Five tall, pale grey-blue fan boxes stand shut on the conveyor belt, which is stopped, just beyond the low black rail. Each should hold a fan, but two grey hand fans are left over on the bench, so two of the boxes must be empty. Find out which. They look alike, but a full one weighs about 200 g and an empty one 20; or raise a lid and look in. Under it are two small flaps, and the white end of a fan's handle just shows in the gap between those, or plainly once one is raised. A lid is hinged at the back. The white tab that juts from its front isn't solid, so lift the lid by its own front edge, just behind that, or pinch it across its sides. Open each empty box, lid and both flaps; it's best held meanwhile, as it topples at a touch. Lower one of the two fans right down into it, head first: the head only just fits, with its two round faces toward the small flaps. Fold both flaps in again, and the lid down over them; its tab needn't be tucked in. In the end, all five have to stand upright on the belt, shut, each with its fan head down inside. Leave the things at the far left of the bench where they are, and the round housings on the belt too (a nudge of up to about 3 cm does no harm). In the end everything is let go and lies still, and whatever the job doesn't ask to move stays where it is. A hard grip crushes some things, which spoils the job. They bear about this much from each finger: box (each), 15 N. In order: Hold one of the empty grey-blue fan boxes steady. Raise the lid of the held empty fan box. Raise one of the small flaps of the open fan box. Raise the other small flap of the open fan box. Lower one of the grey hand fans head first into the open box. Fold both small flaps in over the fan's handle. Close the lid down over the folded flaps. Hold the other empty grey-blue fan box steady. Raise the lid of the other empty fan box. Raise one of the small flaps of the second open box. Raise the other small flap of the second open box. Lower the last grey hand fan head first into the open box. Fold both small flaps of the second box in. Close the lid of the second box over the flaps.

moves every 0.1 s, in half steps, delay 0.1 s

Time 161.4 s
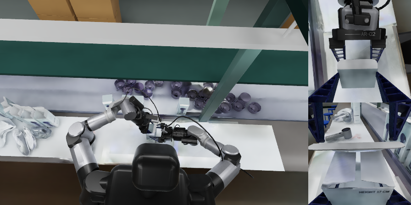C562 R497791350405526517518500598068e599732295 L500770349549587491483500402064e413714321

L461482507
L460490508
L460496508
L457502508
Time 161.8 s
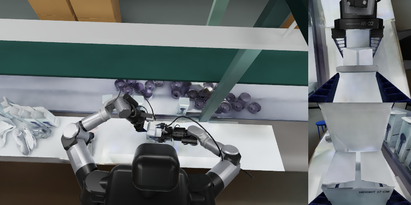C562 R497791350405526517518500598068e599732295 L493768350549587491482500402064e408713319

L457508508
L473506505500500500514
L490502501500500500512
L500500500500500500507
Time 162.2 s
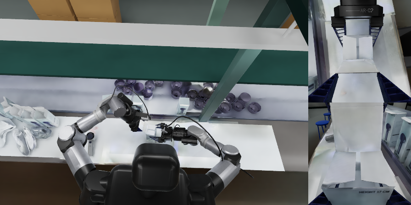C562 R497791350405526517518500598068e599732295 L487769352549587491482500402076e405713317

hold
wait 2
L519504495
L539510493
L549514487
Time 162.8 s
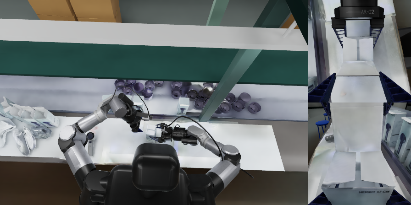C562 R497791350405526517518500598068e599732295 L491770351549587491483500402076e407714318

L545516486
L533516480500500500495
L522516476500500500495
L511512483500502500494
